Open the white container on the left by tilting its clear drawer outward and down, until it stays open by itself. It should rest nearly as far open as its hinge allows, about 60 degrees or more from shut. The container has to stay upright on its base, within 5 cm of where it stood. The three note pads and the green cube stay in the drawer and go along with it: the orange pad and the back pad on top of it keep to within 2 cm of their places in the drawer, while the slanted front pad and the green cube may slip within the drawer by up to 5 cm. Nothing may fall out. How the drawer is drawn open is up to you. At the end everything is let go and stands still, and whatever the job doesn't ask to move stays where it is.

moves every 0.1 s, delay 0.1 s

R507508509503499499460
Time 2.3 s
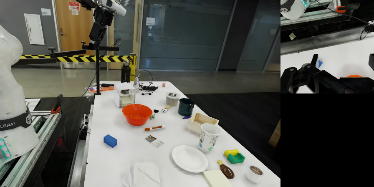C523 R450527422467594491496508600084e374444362

R514516518505498498460
R526532534510495497460
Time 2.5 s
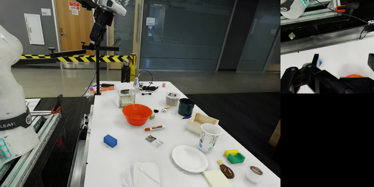C523 R451527422468594491496508600077e375444363

R533545547514493496460
R537554555517492497460
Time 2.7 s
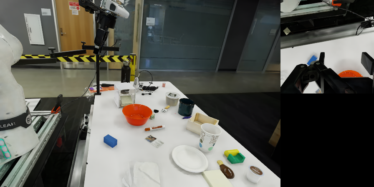C523 R454530425470595494495505600064e377443363

R538558558518491497470
R539560558518491497479
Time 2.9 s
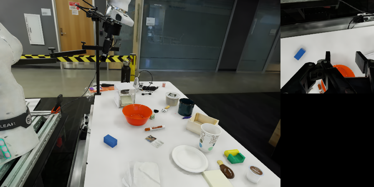C523 R462539435474597502490495599041e384442366

R539560558518491496488
R538561557519491496500
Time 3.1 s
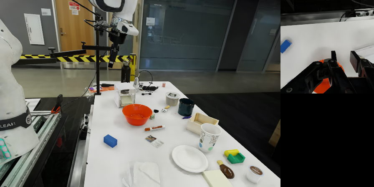C523 R468548443476597510486486598026e393442369

R538562557519491496500
R538562556519491496500
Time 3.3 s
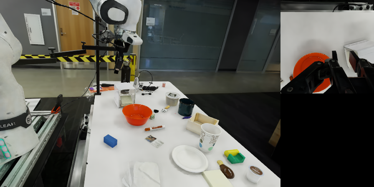C523 R474557451478596518481478596024e402442372

R539562557519491496500
R537557554517492496500
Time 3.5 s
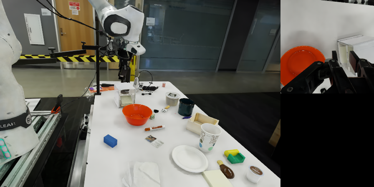C523 R479567458480595526476470592024e412444376

R535552551516493496500
R530542544513494497500
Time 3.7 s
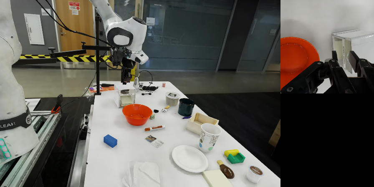C523 R483576464481593532472463589024e422448379

R525533538511495498500
R520522529509496498500
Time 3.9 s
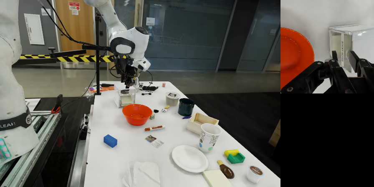C523 R486582468481591536469460586024e429451382

R516514523507497498500
R511506515505499499500
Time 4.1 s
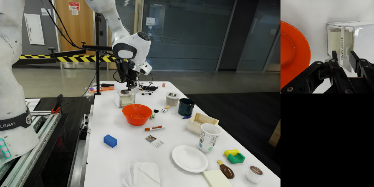C523 R489587473481590540467456583024e435455384

R508501511504500499500
R506498508503500499500
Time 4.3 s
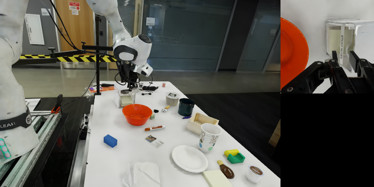C523 R490589474481589541466455583024e437456385

R505497506
R504497505
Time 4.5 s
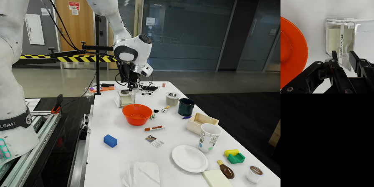C523 R491588475481589541466455582024e437457385

R504498504
R504499504
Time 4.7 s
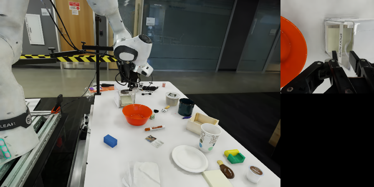C523 R491588475481589542466454582024e437457385

R503500502
R501500502
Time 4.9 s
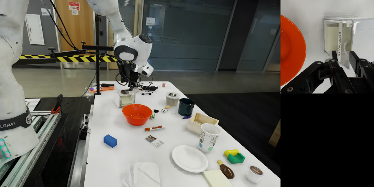C523 R491588476482589543466454582024e438457385

R500501501
hold
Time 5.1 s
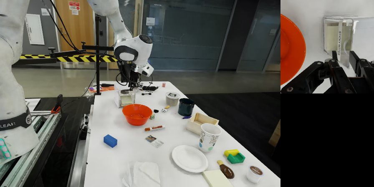C523 R492588476482588543465453581024e438457385

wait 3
R498506501
R497512502
R495517505
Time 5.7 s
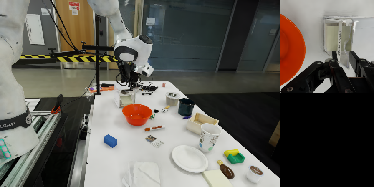C523 R492588476482588543466453581024e438457385

R494520507
R494517508
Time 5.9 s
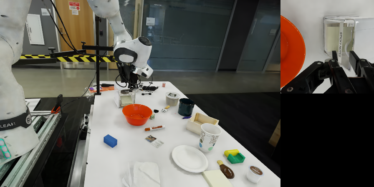C523 R491591477482588543466453581024e439458386

R495513510
R496508510
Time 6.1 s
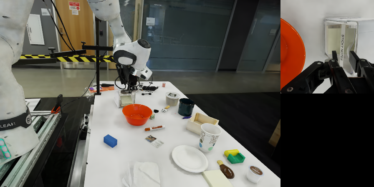C523 R490593477481588543466453581024e441459386

R497505509
R498504508
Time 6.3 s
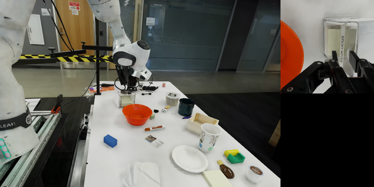C523 R489595479481588543466453581024e442461387

R498503507
R498503506
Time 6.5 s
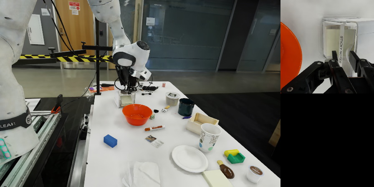C523 R489595480481588543465453581024e442461388

R498503505
R499503504
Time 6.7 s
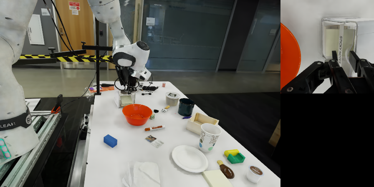C523 R489596480481588543465453581024e442461388

R499503503
R499502504
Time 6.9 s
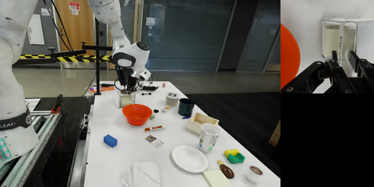C523 R489596481481588543465453581024e443462388

R498502505
R496501508
